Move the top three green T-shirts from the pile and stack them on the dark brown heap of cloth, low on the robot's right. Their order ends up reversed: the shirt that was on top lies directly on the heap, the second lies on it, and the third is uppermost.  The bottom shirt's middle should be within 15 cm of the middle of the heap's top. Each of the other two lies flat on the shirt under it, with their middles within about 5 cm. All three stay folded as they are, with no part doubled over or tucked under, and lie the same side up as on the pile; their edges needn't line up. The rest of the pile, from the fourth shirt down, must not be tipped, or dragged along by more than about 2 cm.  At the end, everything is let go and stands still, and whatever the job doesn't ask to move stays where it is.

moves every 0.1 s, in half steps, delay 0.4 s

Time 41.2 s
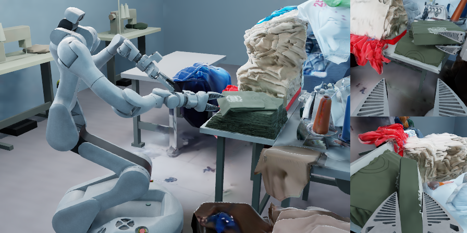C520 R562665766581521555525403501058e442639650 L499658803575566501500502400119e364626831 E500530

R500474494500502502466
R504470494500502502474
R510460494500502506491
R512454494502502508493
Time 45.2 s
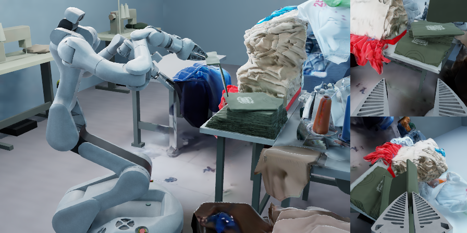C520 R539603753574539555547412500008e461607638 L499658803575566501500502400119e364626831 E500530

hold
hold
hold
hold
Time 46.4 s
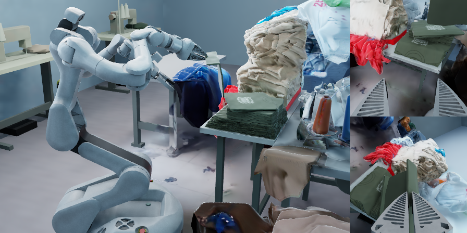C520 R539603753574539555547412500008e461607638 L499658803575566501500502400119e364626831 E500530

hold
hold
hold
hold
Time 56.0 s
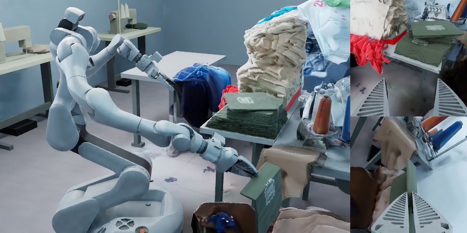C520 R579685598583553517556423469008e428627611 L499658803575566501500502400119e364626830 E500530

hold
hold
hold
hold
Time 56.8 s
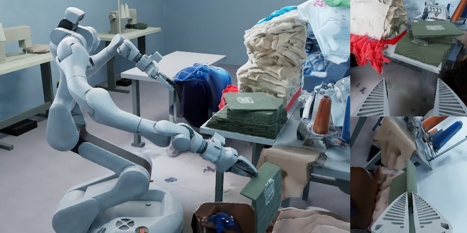C520 R579685598583553517556423469008e427628611 L499658803575566501500502400119e364626830 E500530

R486524508
R470550516
R464560519
R456554519
R448548523
R440552523
R436550525502500506493
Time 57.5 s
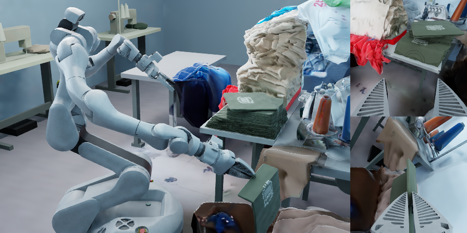C520 R577690601583552517555422469008e424629611 L499658803575566501500502400119e364626830 E500530

R432544527502500506493
R432540529502502506493
R428546529
R430548529
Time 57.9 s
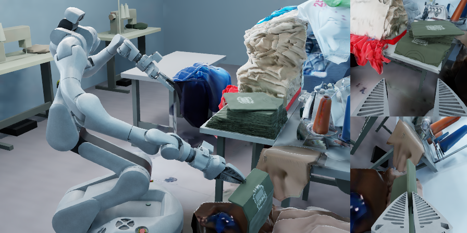C520 R568697606583552518555422469008e415631608 L499658803575566501500502400119e364626830 E500530

R432548527
R434550527
R436554527
R438556527
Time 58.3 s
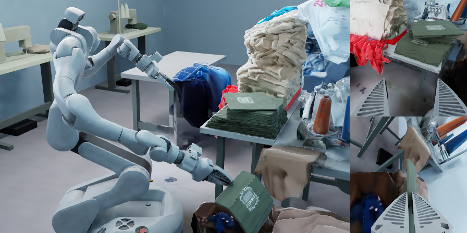C520 R557703612583553518556424468008e404631604 L499658803575566501500502400119e364626830 E500530

R442560523
R444568523
R448570523
R464550515
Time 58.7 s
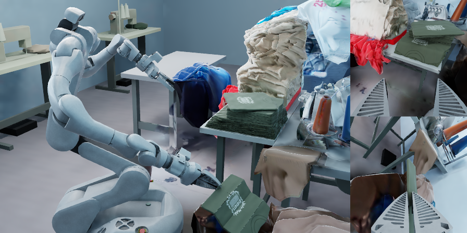C520 R546711618583553518556424468008e396631602 L499658803575566501500502400119e364626830 E500530

R470544512
R472544512
R470546512
R476536510
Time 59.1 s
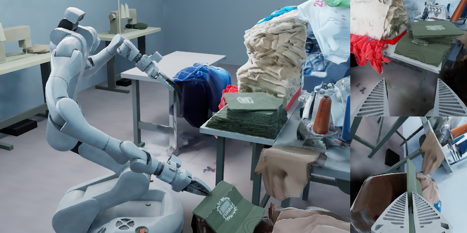C520 R537722623582554518556424468008e391633604 L499658803575566501500502400119e364626830 E500530

R480532508
R486522506
R488518504
R490516504
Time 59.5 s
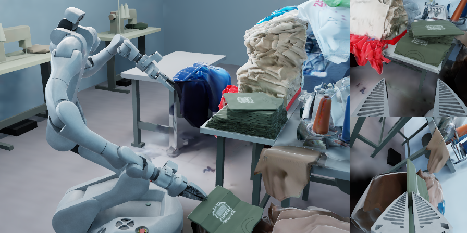C520 R533729625582554517556424468008e390636606 L499658803575566501500502400119e364626830 E500530

R490518506
R492516504
R492514504
R494514504
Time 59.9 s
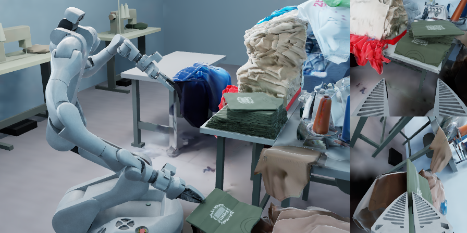C520 R532732626582554517557424468008e390637608 L499658803575566501500502400119e364626830 E500530

R494514504
R496508504
R496504502
R496504502
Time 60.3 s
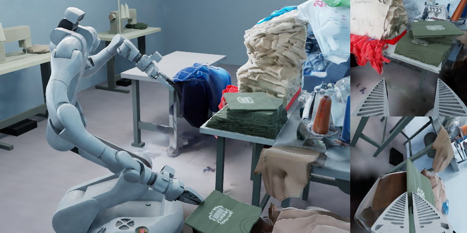C520 R530735626582554517557424468008e389639609 L499658803575566501500502400119e364626830 E500530

R496504502
R496504502
R496504502
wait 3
R498500502500500500519
R498500502500500500519
R486498508500500500516
R472498514
R460486515
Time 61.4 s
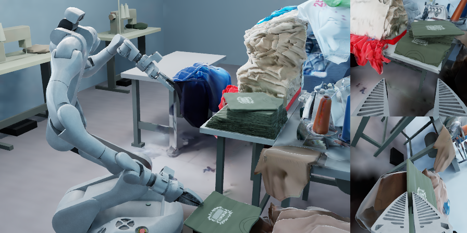C520 R530736626582554517557424468009e389639609 L499658803575566501500502400119e364626830 E500530

R456472517
R458440515
R462414511
R481412534498494504500
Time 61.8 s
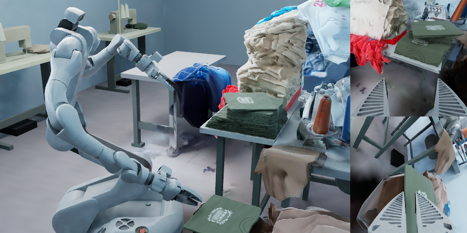C520 R527735630582554518557424468025e387637608 L499658803575566501500502400119e364626830 E500530

R493426564498488508500
R509422574500488508500
R515416574500488506500e510482490
R519414574500488506500e510494498
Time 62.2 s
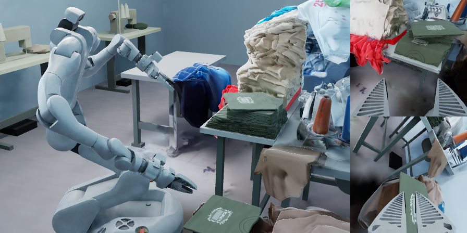C520 R521721634582553519557424468025e382627600 L499658803575566501500502400119e364626830 E500530

R505428578502488508500
R509422578502488508500
R521410576500488506500e528516508
R525404574500488504500e532530515
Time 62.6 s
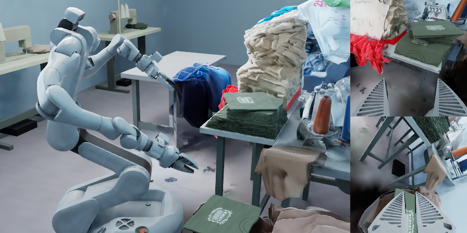C520 R524704649578557526562427473025e385620595 L499658803575566501500502400119e364626830 E500530

R525406578504490504500
R527404578504490502500
R529400578502488502500
R529396576502488502500
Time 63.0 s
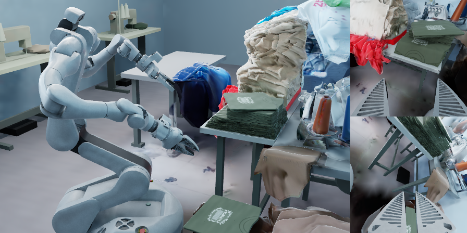C520 R525690665571562533569431479025e390620596 L499658803575566501500502400119e364626830 E500530

R533390575502488500500e588520531
R531392578502490500500e595516537
R529394580504490502500
R531388580504488502500
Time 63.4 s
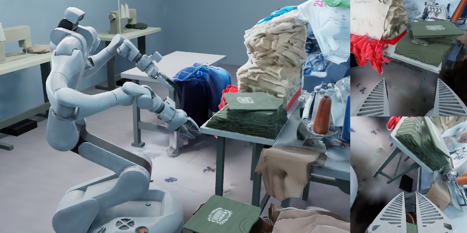C520 R527675681565565540575435484025e401625599 L499658803575566501500502400119e364626830 E500530

R533388575502488502500
R533390575502490500500
R531390578504490500500
R527394578504488502500
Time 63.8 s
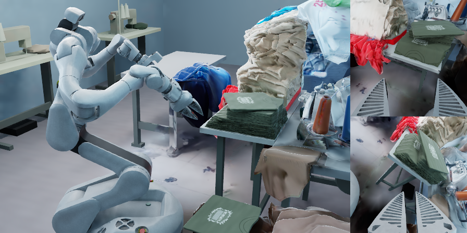C520 R530658697558567547578439490025e418627606 L499658803575566501500502400119e364626830 E500530

R527394578502488504500
R519428548502494500500
R512460518
R502492498e502490494
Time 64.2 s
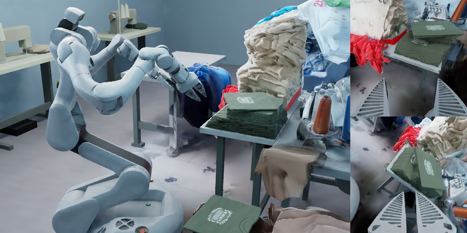C520 R534641712551568552581441496025e437622615 L499658803575566501500502400119e364626830 E500530

R502496496e502490494
R500498496
hold
hold
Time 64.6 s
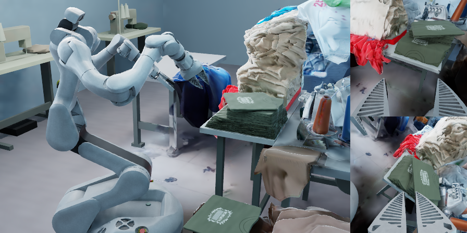C520 R537630721549568555581442500025e448616621 L499658803575566501500502400119e364626830 E500530

hold
hold
hold
hold
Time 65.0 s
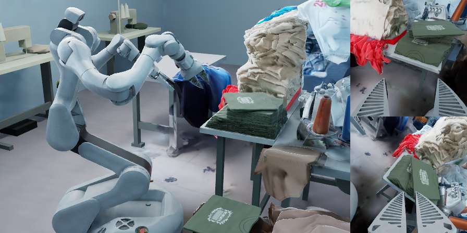C520 R537630720549568555581442499025e448616620 L499658803575566501500502400119e364626830 E500530

R504502502e504498504
R512508508502500504500e508498510
R526516518502498508500e516496520
R538522527502496510500e524494532
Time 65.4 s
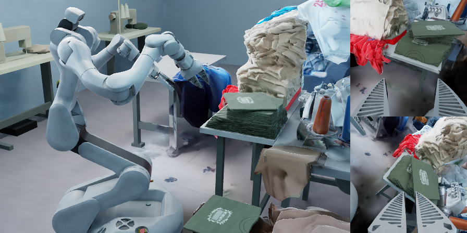C520 R537630720549568555581442499025e448615621 L499658803575566501500502400119e364626830 E500530

R547526533504496510500e531492540
R551532539504494512500e533490546
R553536541502494512500e535486551
R553538543502494512500e537482555
R551538543502494512500e535478557
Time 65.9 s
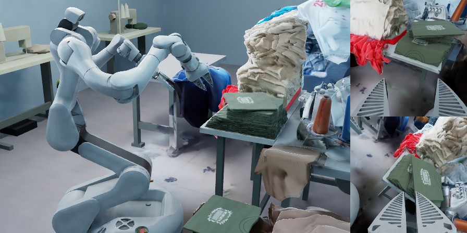C520 R543635723544570556585447499025e451614625 L499658803575566501500502400119e364626830 E500530

R551536537500496510500e533476558
R546532531498496508500e529474556
R542530527498496506500e525474552
R536524521498496504500e521476546
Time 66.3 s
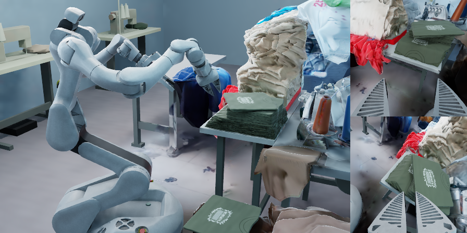C520 R553644730536573558590455501025e458612634 L499658803575566501500502400119e364626830 E500530

R530516516e515480540
R522508510498498500500e510486530
R514506506e506490520
R506502504e504494510
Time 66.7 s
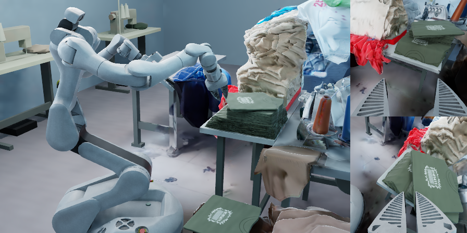C520 R561652735530576558592461503025e463608644 L499658803575566501500502400119e364626830 E500530

hold
R498498504
hold
hold
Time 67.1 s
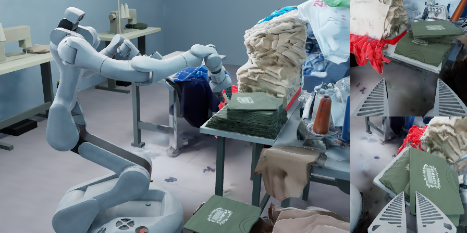C520 R565654737529577557592462504025e465605649 L499658803575566501500502400119e364626830 E500530

R506508522
R513514538
R513516540
R508508524
R506506518
R508508518
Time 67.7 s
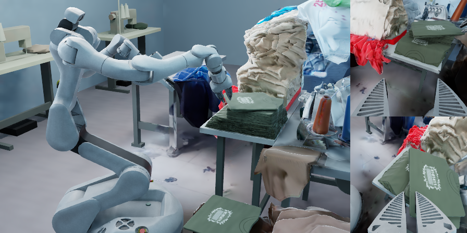C520 R566655739529577558592462505025e465605651 L499658803575566501500502400119e364626830 E500530

R508508518500502500500
R508506514
R506506510
R506504510
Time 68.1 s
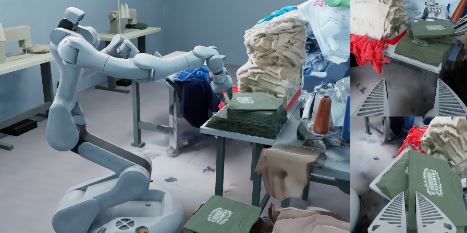C520 R567657745528576558592462505025e466604658 L499658803575566501500502400119e364626830 E500530

R506504508
R506504508
R504504508
R504504504
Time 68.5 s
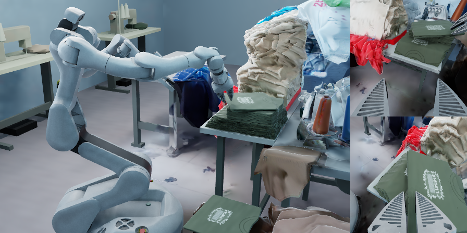C520 R569659748528576558593463504025e466604662 L499658803575566501500502400119e364626830 E500530

hold
hold
hold
hold
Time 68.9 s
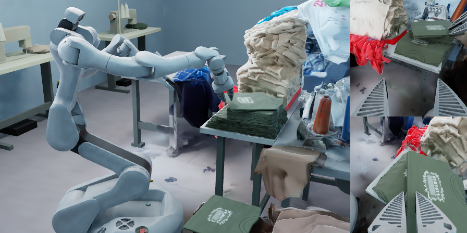C520 R569659750528576558593463504025e466604665 L499658803575566501500502400119e364626830 E500530

hold
R502504498
R502506500
R502508500
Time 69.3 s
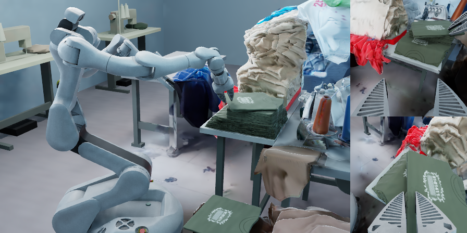C520 R569660750529576558593462504025e466603665 L499658803575566501500502400119e364626830 E500530

R504510500
R504512500
R502512502
R502510502
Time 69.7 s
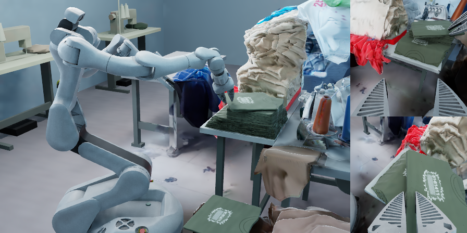C520 R570660749529576558592462504025e466603666 L499658803575566501500502400119e364626830 E500530

R502512500
R502512500
R502512500
R500500500
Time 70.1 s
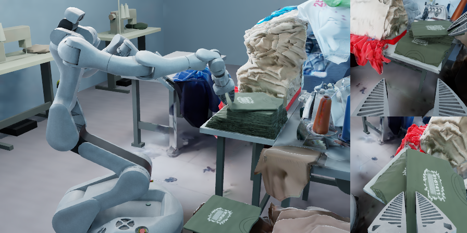C520 R571662749529576558592462504025e466603667 L499658803575566501500502400119e364626830 E500530

R500500500
hold
hold
R498500498500500500475
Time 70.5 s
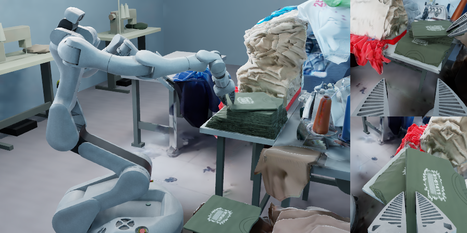C520 R571663750529576558592462504025e466603669 L499658803575566501500502400119e364626830 E500530

R498496498500500500475
R498500496500500502487
R498502496500502502489
R500502498500502500489
